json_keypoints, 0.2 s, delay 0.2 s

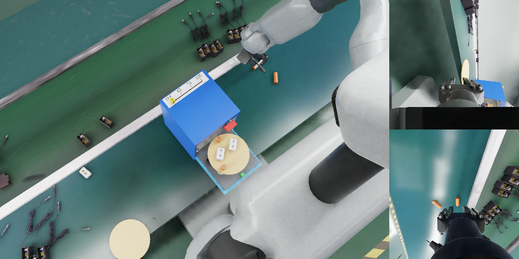R 457 -355 70, 7 -33 -94, 98 20 0, 36. L 81 518 0, 80 -46 -39, 34 -19 92, 32. Camera 89 247 1242, 22 -18 -96, -58 -81 1
{"right": {"points": [449.0, -315.6, 182.9, 429.6, -360.5, 69.8, 484.4, -349.3, 69.8]}, "left": {"points": [-15.3, 572.6, 46.5, 89.8, 512.9, 24.3, 72.2, 522.9, -24.1]}}

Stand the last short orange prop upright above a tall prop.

{"right": {"points": [450.1, -317.6, 158.4, 430.6, -363.9, 45.9, 485.5, -352.6, 45.6]}, "left": {"points": [-15.5, 572.4, 46.2, 89.5, 512.7, 24.1, 72.0, 522.6, -24.2]}}
